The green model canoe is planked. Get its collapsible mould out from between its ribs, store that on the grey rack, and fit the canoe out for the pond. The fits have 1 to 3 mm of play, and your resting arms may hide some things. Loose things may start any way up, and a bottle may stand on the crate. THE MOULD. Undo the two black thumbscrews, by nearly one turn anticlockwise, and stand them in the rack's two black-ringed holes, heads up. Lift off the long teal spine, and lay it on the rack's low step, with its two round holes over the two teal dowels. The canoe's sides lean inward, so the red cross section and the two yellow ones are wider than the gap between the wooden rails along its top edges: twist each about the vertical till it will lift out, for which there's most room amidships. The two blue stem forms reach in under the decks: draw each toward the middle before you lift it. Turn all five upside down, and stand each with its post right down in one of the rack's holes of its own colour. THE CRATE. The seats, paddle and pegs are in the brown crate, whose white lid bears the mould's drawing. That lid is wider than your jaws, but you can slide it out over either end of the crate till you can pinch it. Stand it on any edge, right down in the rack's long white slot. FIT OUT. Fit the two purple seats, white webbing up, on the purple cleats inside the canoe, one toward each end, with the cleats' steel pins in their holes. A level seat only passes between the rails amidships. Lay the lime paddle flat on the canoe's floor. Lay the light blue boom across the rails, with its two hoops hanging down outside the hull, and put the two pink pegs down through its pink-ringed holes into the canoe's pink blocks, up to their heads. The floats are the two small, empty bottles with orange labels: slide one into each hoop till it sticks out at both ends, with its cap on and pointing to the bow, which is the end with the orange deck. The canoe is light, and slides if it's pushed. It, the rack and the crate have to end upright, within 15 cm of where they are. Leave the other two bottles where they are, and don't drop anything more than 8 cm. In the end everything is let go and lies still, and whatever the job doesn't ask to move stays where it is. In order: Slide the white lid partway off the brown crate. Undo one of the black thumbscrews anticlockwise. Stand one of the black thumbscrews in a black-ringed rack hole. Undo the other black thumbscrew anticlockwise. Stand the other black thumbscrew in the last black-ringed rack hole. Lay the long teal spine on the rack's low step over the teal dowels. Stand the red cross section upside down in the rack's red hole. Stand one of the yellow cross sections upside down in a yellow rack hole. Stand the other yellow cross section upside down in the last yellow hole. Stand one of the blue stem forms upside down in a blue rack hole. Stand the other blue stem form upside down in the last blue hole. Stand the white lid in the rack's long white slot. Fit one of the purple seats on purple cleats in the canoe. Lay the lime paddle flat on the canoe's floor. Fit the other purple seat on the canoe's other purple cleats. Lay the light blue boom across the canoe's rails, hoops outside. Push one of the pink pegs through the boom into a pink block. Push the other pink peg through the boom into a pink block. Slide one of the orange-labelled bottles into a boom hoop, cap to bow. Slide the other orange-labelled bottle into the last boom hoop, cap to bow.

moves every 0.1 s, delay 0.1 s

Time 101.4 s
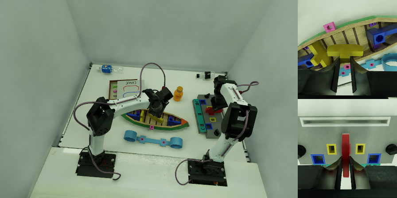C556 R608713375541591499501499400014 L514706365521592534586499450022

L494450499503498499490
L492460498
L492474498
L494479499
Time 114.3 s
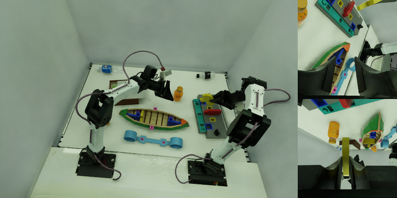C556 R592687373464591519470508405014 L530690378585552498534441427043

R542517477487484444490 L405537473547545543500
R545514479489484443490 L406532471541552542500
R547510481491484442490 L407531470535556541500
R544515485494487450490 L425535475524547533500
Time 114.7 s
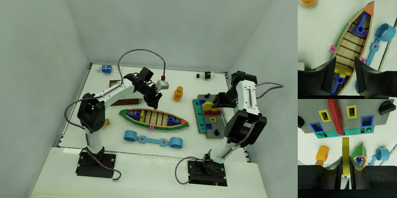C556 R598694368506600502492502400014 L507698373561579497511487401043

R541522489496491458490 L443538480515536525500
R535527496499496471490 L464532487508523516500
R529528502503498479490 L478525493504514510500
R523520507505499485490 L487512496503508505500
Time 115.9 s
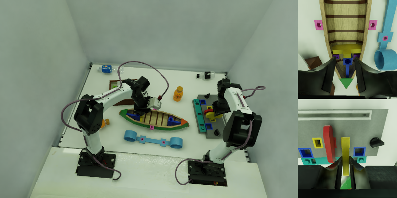C556 R605708364536593498500497400014 L494709368542590492481500402043

R509495500502500494490 L497499498
R506497500501500496490 L498501498
R503499500 L498501497
L499501498
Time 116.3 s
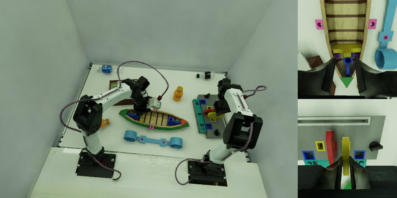C556 R608707364541591500500500400014 L493709368542591492481501402043

hold
hold
hold
hold
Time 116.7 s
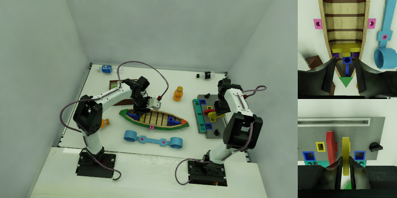C556 R608707364542591500501500400014 L493709368541591492481500402043

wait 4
R500502500 L502506499500498501500
R501504500 L504511497499496501500
R501505500 L503515498499495501500
R502505500 L505516499500496501500
R502505501 L507516501
R502504502 L508517502
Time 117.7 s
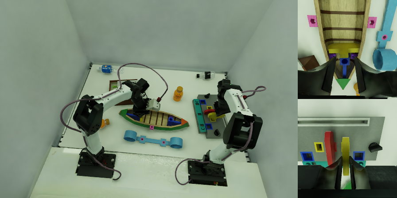C556 R608708364542591499501499400014 L492713366540591492484498401043

R502504502 L507517502
R502504502 L507517503
R501504502 L507513503
R501504502 L507510503
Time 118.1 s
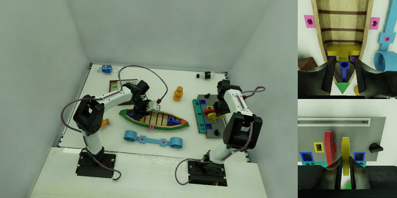C556 R608709364542591500502499400014 L492716366540591493484499401043

R501503502 L506509502
R501503502 L505508501
R501502502 L505508500
R501502502 L505508500
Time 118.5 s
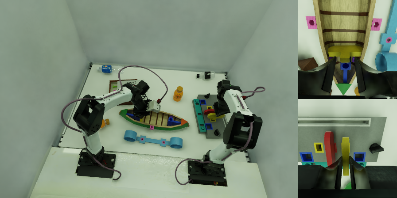C556 R608709364542591500502499400014 L493716367541591494484500401043

R501502501 L504508500
R501502501 L503505499
R500502500 L501502500
R500502500
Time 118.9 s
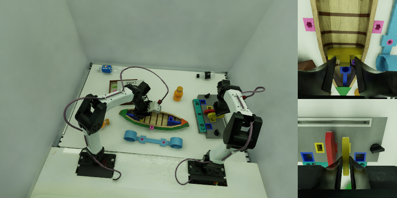C556 R608709364542591500502500400014 L493718367540591493485499401043

R500502500
R500502499
R500502499
hold
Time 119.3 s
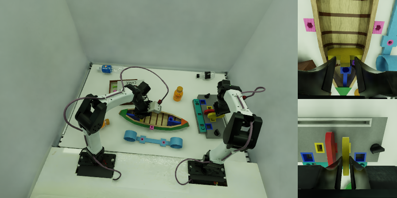C556 R608709364542591500501500400014 L494718367540591493485499401043

hold
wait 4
R500502500 L500499500500500500460
R500503500 L500499500500500500460
R500503500 L500499500500500500469
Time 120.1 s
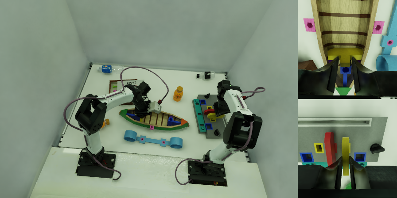C556 R608710364541591500501499400014 L494718367540591493485499401021

R500503501 L500499500500500500479
R500502501 L500499500500500500479
R500502501 L500499500500500500479
hold
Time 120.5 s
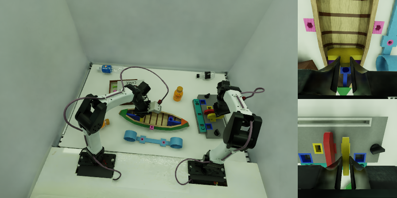C556 R608711364541591499501499400014 L494718367540591493485499401022

R500501501
R500502501
R500503501
R500505501 L503499499
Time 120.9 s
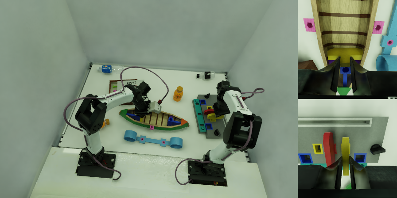C556 R608711364541591500501499400014 L494718367540591493485499401022

R500506501 L507499499500500499490
R500505501 L511498498500499498490
R500503500 L515498498500498498490
L518498499500491498490
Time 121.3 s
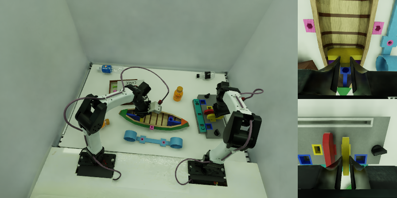C556 R608713364541591500501499400014 L495718366540592494485500401022

L519498500500486498490
L520497502500480497490
L520497503500476497490
L520498504500472497490
